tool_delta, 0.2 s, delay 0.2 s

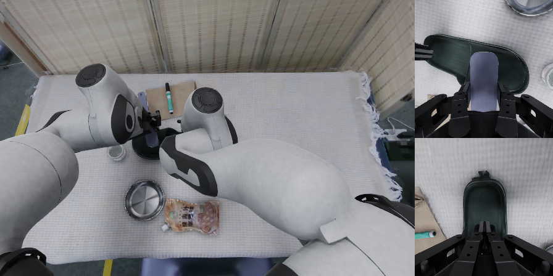R -60 809 306, -18 98 9, -3 9 -100, 1. L -191 776 324, 17 99 2, -95 17 -28, 35. Camera 910, 0 93 36, 100 0 0

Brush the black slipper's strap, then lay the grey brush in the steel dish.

R512497561500500500499 L494500514500500500465
